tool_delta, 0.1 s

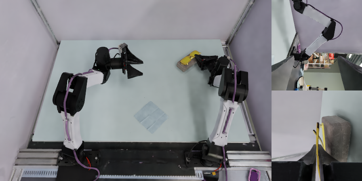R 352 887 753, -27 18 95, 2 98 -18, 4. L 3 736 560, 100 1 8, 1 -100 1, 87. Camera 944, -2 86 50, 100 2 0

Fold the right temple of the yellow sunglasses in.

R498502503500502500496 L500500500
